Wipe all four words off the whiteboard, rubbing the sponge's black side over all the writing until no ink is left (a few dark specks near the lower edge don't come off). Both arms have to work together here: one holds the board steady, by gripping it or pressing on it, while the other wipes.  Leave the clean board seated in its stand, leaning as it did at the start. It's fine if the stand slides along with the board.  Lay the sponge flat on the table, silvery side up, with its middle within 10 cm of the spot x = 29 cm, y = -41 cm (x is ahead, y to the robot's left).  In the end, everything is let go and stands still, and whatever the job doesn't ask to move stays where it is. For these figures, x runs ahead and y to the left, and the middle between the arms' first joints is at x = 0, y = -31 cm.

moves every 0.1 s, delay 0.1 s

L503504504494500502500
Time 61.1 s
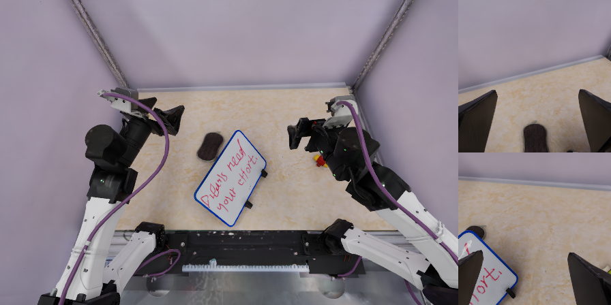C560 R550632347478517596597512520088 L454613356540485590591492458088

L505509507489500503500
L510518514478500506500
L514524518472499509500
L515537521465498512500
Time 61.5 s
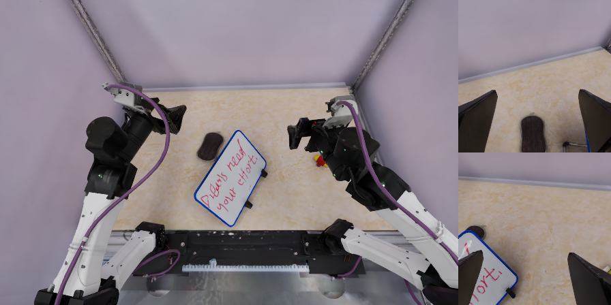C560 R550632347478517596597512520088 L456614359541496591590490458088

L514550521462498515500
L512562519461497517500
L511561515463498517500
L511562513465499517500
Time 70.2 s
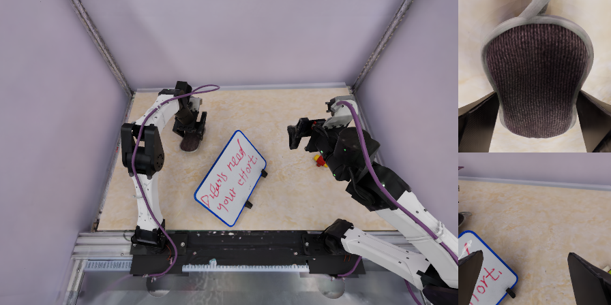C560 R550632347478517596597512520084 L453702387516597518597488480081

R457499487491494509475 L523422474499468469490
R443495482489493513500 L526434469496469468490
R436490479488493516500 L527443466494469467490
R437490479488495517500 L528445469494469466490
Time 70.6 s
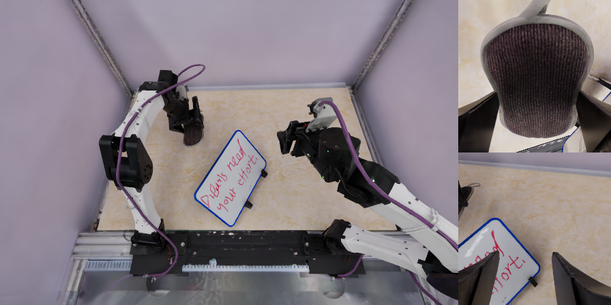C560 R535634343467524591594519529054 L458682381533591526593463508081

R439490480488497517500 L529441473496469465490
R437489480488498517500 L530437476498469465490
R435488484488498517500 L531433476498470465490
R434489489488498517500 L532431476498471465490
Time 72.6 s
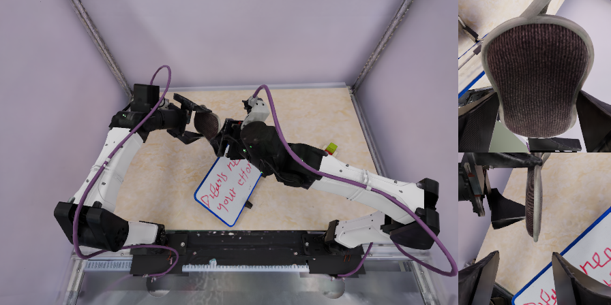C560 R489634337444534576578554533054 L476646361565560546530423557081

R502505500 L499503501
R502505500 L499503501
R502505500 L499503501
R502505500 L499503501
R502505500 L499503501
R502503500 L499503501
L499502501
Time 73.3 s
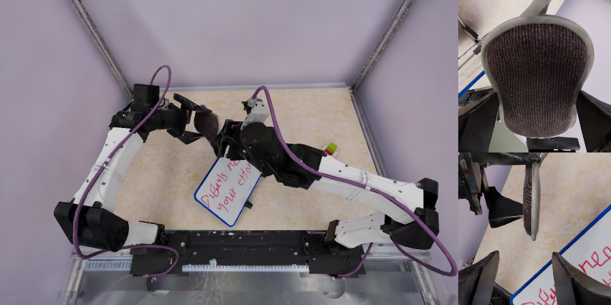C560 R489636337445534576578553533054 L476646361565560546530423557081

L499503501
L500502500
hold
hold
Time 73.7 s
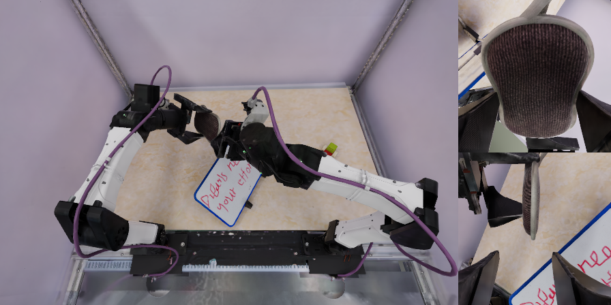C560 R489636337445535576578553532054 L476646361565560546530424557081

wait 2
R496503509
R491507517
R484512527
R475517531
R472516527499496499491
R472508523501495500491
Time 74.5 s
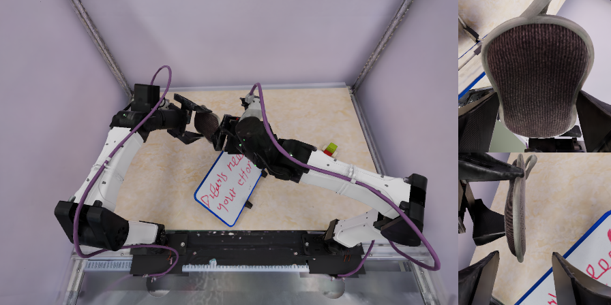C560 R488642346449536578580552528053 L476646361565560546530424557081

R477494515502495503485
R484491512503496502491
R488490507503496502484
R491491506502497501489
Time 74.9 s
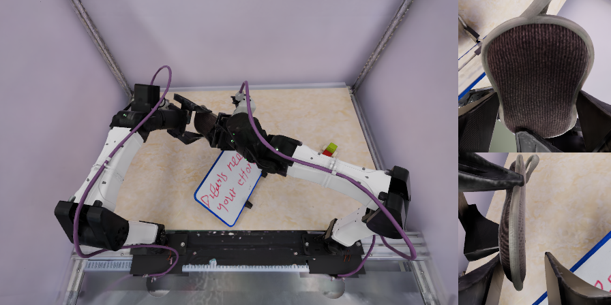C560 R483644350447537577580553529037 L476647361565561546530424557081

R493492504502497501492
R494493505
R495494504
R495494504
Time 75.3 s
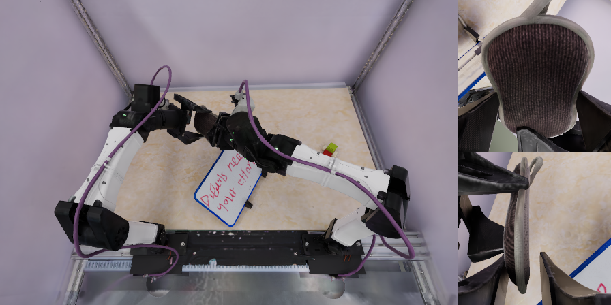C560 R482644350446536576579554530028 L476647361565561546530424557081

R495495503502499500471
R496496502501499500471
R499498501501500499482
R501499502501501499488
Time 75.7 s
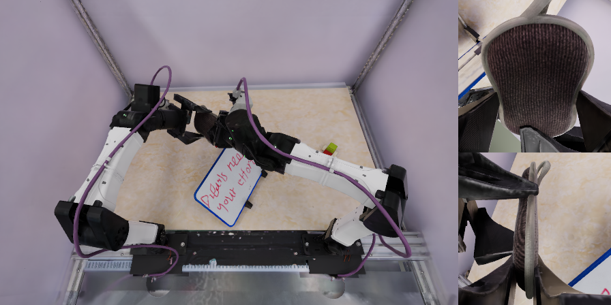C560 R480642351444535575578554532012 L476647361565561546530424558081

R501500502501501499488
R501500502501501499488
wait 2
L500500500501501500514
L500500499501501500508
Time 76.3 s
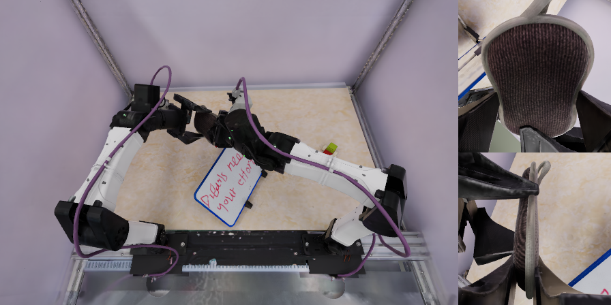C560 R480642351444535575578553533012 L476647361565561546530424558081

L500500499501501500508
hold
R500498498
R499498497
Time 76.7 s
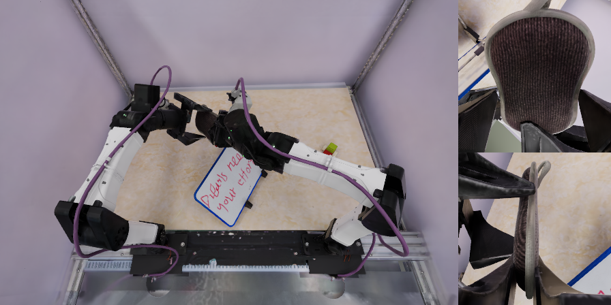C560 R481643352446535577580551532012 L476647361565561546530424557088

R499498497
R499498497 L493496497
R499498497 L486491495
R499498497 L476484490499501499500
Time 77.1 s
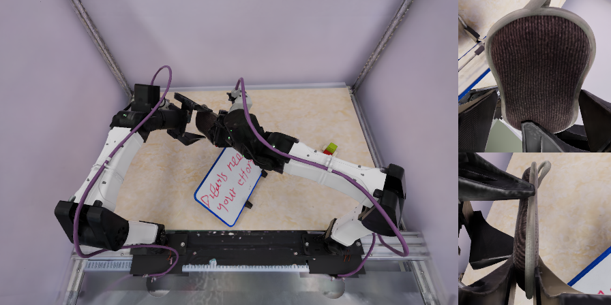C560 R481643352446535577580551532012 L476647361565560546531424557088

R500498498 L468477487499502498500
R500498498507495490490 L466475490499504497500
R500498498516489478490 L470477493500506496500
R500498499528482461490 L475486499498509495500
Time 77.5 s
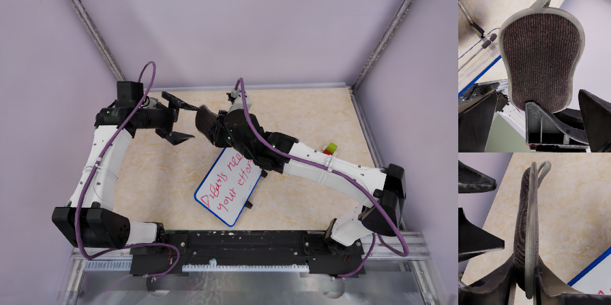C560 R481643352446535576580549534012 L467641359566559545530423557088

R501500500536476447490 L477497506495511494500
R498505498542472436490 L481504511494511493487
R499512497545470429490 L484505511495511493487
R501515498544472429490 L490502507497510493470
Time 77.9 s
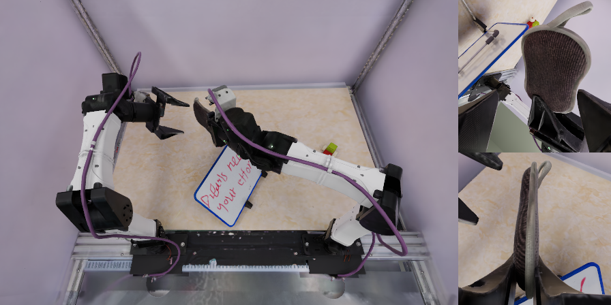C560 R481639352444531577581501559012 L459641362572558538531424557080

R502513500542473432490 L493498505498508494479
R502511501535478444490 L503500504499505495486
R501510501528482455490 L510504505499503496500
R500512500518488469490 L518509508499502497500
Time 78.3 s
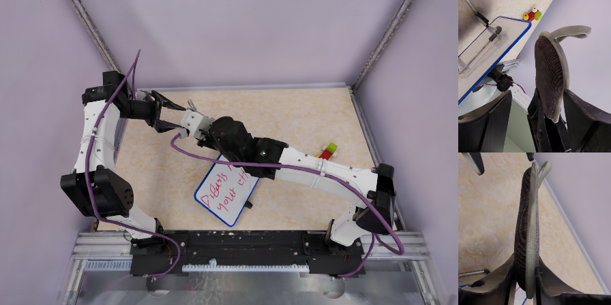C560 R482639352444533576549439563012 L458642364577556532532424556055

R498514498510493480490 L523514511
R496515497505495487490 L525512512499500498491
R492514495501495492490 L523511512500499498491
R489515492499493494490 L516506512501498499485
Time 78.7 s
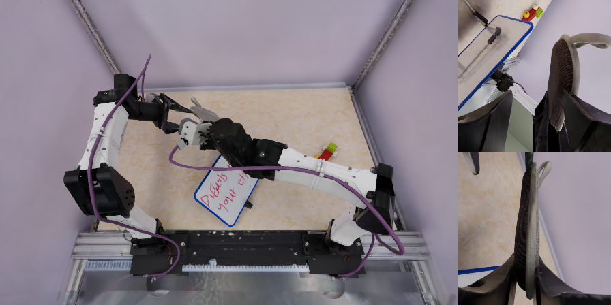C560 R485639354449533579535424555012 L463647365579555529532424557051

R488516492498493496490 L510503512501497500491
R488515491498493497490 L505498510502497501483
R489515492498494497490 L502497509502497501489
R490513492498495498490 L502497507501497501493
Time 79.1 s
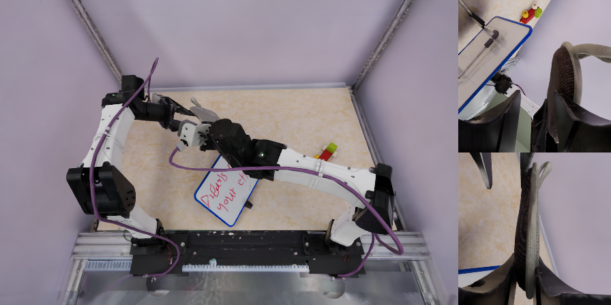C560 R484639354448534579532423555012 L466649366579554528531424557032

R492510493498496498490 L503497506
R493509493498496499490 L503495506
R493508493498496499490 L504495506
R494507493498496499490 L504494505502499499472
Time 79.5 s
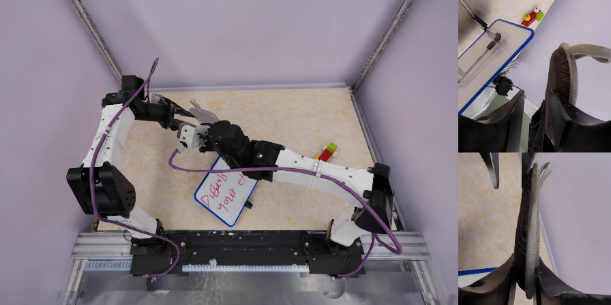C560 R484641354448534578532422555012 L466650366578556529532425558028

R494506493498496499490 L504493505503499499472
R496504495498497499490 L503494503503500499483
L501495502
L501495502
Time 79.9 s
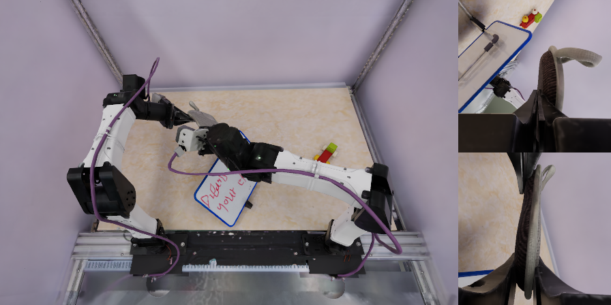C560 R482642353446535577530423556012 L466649367578556530531425559000

L501495502
R500500499499499499538 L501495501
R500500499499499499538 L501495501
R502499501499500499534 L500496500
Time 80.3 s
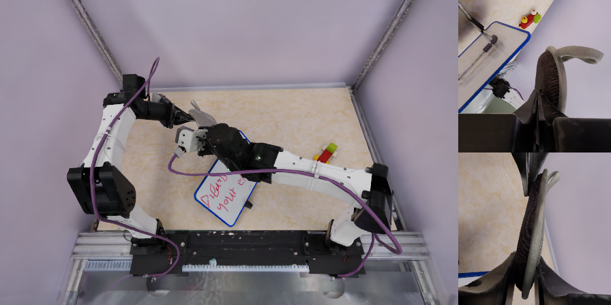C560 R480643350442537573526424559031 L467649368578555531531424558000

R515492514502508500500 L498498497
R521486520504512502500 L496500496
R520484519505512502500 L496500496
R517484516505511502500 L496500496
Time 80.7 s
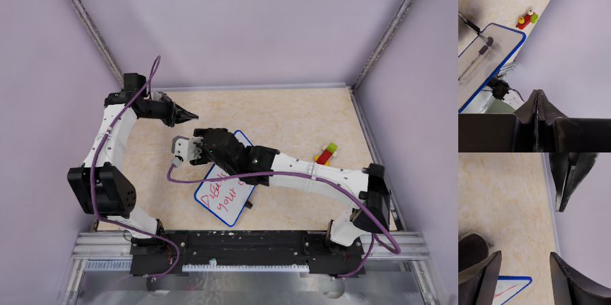C560 R477646348439541569521425563050 L468648369578554531530423556000

R517482504504508503500 L497500496
R518479493503506503500 L498501497
R522476479502503503500 L498501498
R528474470502503503500 L498501499
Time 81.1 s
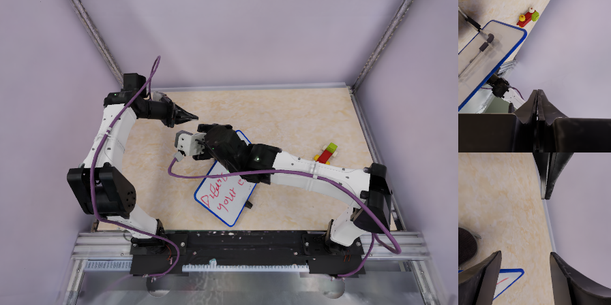C560 R482644350445539574525423559050 L468648368578554530531424557000

R526480465496504509510 L499500501503502501500
R523489467490507514510 L500498503506504502500
R517499478480513525535 L501494508517511506500
R512507486472518534529 L503491512526518510500
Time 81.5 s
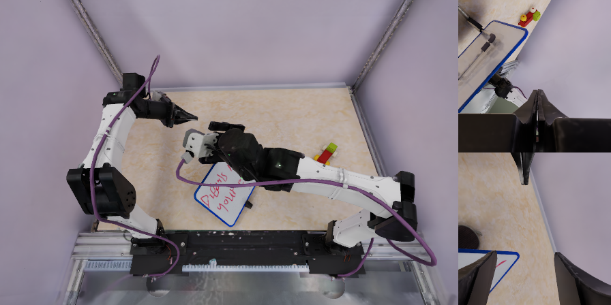C560 R488634342443533575536428559063 L467647367578554531533422553000

R504512494464522544521 L506490516539527516500
R499511502459525553500 L509495518547534521500
R491510513457526558500 L513500512552539525500
R484509521457526561500 L516502507556541528500
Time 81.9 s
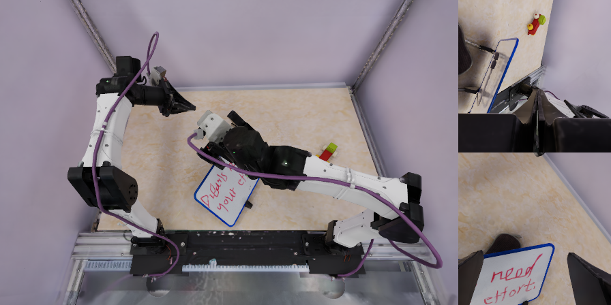C560 R490637342446535576569468564087 L468637372579551535551415509000

R474511525461523557500 L513506502554539528500
R464513528466519552500 L511509501552536527500
R461513526473514542500 L507514503543529523500
R463508524480510534500 L504515503535524520500
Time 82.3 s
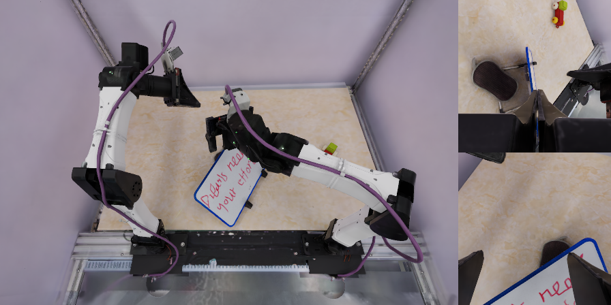C560 R487642351449537578586526544087 L473632370580550532559440446000

R471499517488505525500 L501512504523515514500
R477492512494502518500 L500509503514508510500
R483490506498500512500 L500507503507503507500
R487490503500499508500 L501506502504501505500
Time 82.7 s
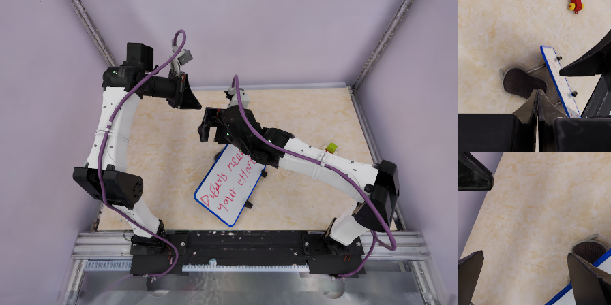C560 R481646356448538576582548532087 L473634371580552531554461425000

R489492501500499505500 L502506502502500504500
R491494501500499504500 L502506502501500503500
R492495501500499503500 L502505502
R493497501 L501505502
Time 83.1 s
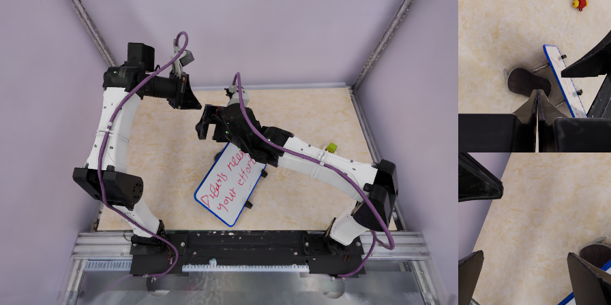C560 R479644357447536576580551531087 L474635371579553531554465424000

R493499501 L500504502
R495499500 L500504502
R497498500 L500502502
R499497500
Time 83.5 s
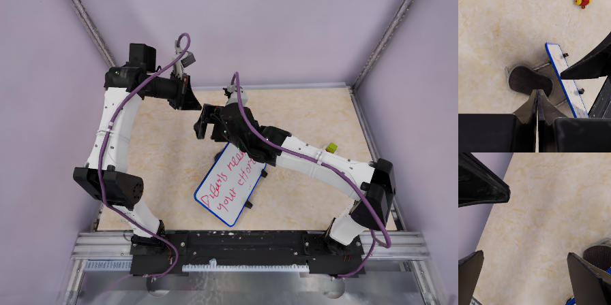C560 R478644357446536576579552532087 L473636371578555531555465424000

R500498500 L501499502
hold
hold
hold
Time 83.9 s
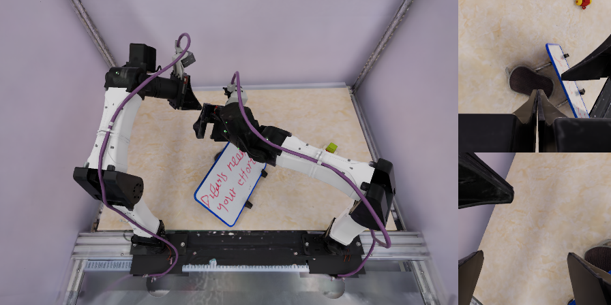C560 R478644357445535576579553532087 L473636371578554532555466424000

hold
hold
R510497488500500500467 L499504502494496502500
R520493477500500500467 L497509504489493503500
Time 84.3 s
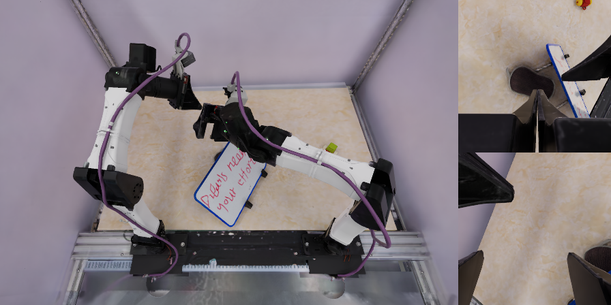C560 R478644357445535576579553532083 L474636371578554532555466424000

R536487459500500500475 L494518509480486507500
R549480443 L491528512472480510500
R550479442 L491542513465475513500
R546486449 L490550508461472515500
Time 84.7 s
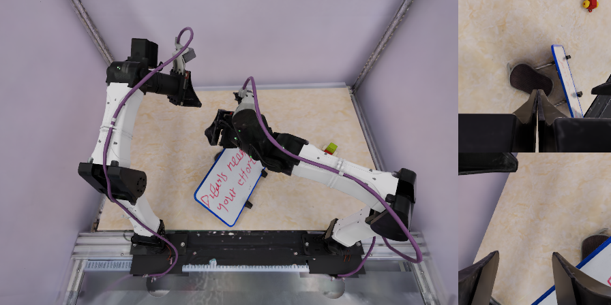C560 R486638347443533575576555534055 L473637375572561534564461434000

R536502466498503495500 L491553503462470516500
R527519476497504491500 L492553500463469518500
R518526486496503490500 L494555496466468519500
R513526492496503491500 L496557496469467521500
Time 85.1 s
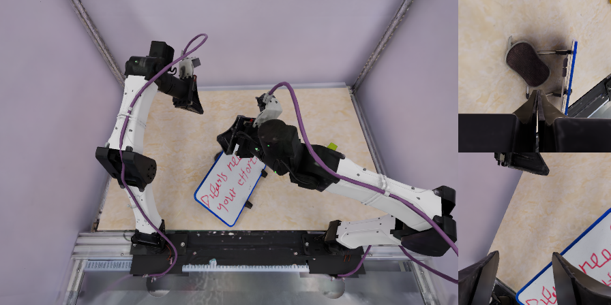C560 R494630336442529576574558535055 L472651377555579527582454466000

R511521496497502493500 L498562493471466522500
R510518496498502494500 L500567491472465524500
R509517497498501494500 L503576490474466524500
R509516497498501494500 L506580491476466525500
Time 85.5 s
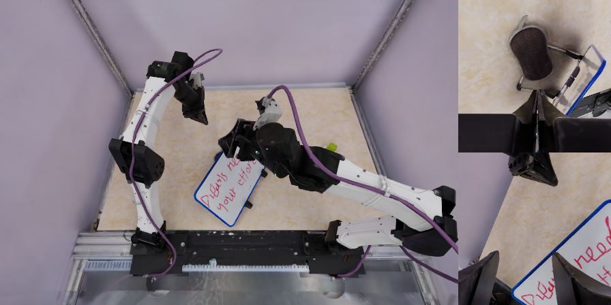C560 R495632335443531576576556533055 L474666375533593517594466501000

R508513497499501495500 L510585489480469524500
R506508498500501497500 L515585491484471522500
R503503498 L515578491489476519500
L514568493493480515500
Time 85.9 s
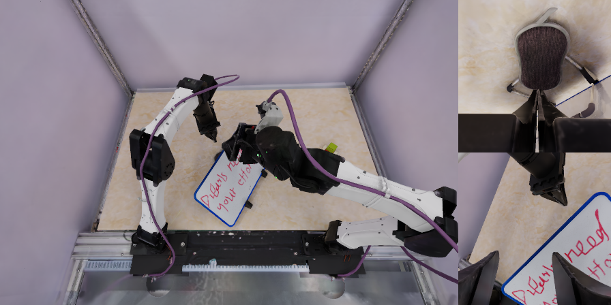C560 R498636334446535576579553532055 L479689369512599502595488529000

R499498500 L510553496497485511500
R499499500 L507543497498488509500
L502537500499492507500
L498536500498494507500
